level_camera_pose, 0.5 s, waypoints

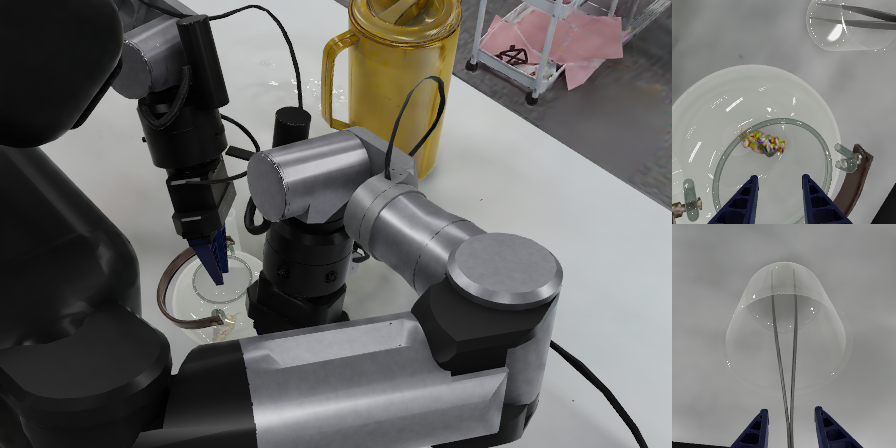R -53 851 465, -11 98 -18, 85 0 -53, 28. L -140 836 602, 22 88 -41, -8 -41 -91, 28. Camera 946, 0 78 63, 100 0 0
R487713366489598482585500447028 L465709400522588459492459409028

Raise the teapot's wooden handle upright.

R487701369485598487585506447028 L462699403527583452496451413028
